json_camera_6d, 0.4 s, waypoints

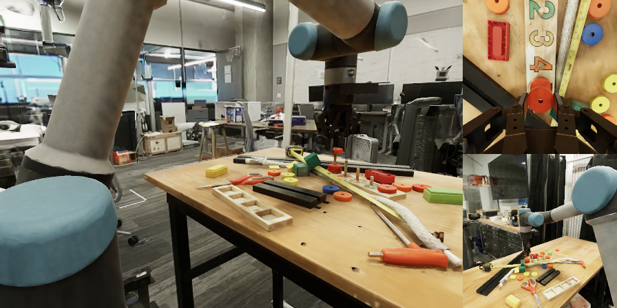R 279 -25 706, 2 98 21, -94 9 -32, 33. Camera 218, -2 -98 -21
{"arm": {"position": [0.279, -0.025, 0.706], "rotation": [0.335, 0.188, -0.923, -0.942, 0.090, -0.324], "gripper": 0.033}}

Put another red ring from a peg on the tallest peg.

{"arm": {"position": [0.278, -0.020, 0.707], "rotation": [0.336, 0.188, -0.923, -0.942, 0.091, -0.324], "gripper": 0.000}}
